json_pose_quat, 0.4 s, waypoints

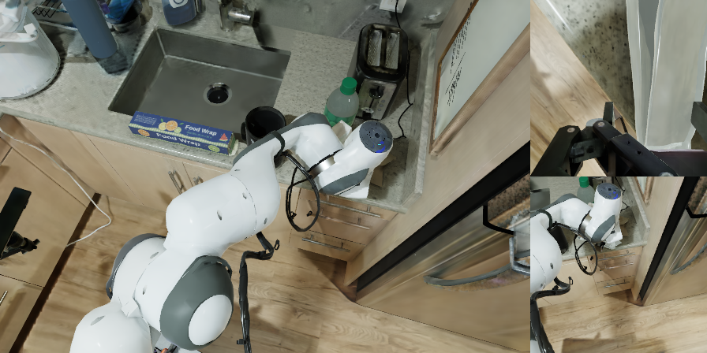R 756 -105 22, 15 12 -98, 91 -41 9, 74. Camera 274 -125 942, 39 20 -90, 46 -89 0
{"arm": {"position": [0.756, -0.105, 0.022], "rotation": [0.009, -0.834, -0.544, -0.093], "gripper": 0.074}}

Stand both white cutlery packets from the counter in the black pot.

{"arm": {"position": [0.768, -0.108, 0.012], "rotation": [0.007, -0.830, -0.549, -0.099], "gripper": 0.034}}
